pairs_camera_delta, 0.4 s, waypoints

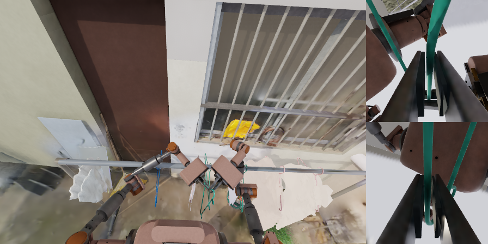R 134 316 710, -72 58 -39, 68 70 -22, 7. L 132 342 786, 60 53 -60, 76 -61 22, 7. Camera 2470, 4 -71 -71

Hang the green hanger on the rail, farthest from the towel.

R: position x=-1 y=+0 z=+0 rotation rx=+0.6 ry=-0.5 rz=+0.2 grip=+16 | L: position x=+1 y=+2 z=-2 rotation rx=-0.1 ry=-0.3 rz=-0.2 grip=-7
